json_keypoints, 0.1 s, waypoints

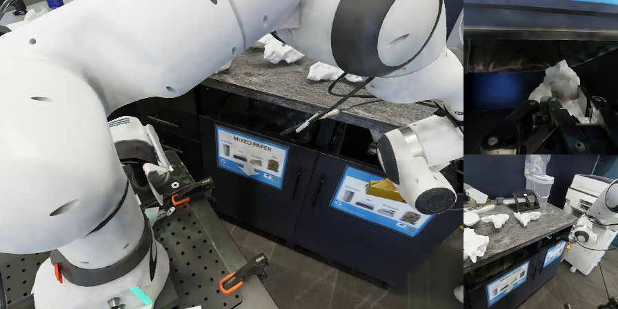R 767 38 -126, 65 66 -38, -70 71 5, 29. Camera 55 -263 436, 35 62 -70, 87 -49 0
{"arm": {"points": [688.9, -40.6, -80.0, 783.6, 21.1, -127.1, 749.7, 55.8, -124.8]}}

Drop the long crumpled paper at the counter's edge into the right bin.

{"arm": {"points": [689.4, -40.4, -79.2, 797.6, 7.1, -127.8, 736.3, 69.8, -123.7]}}
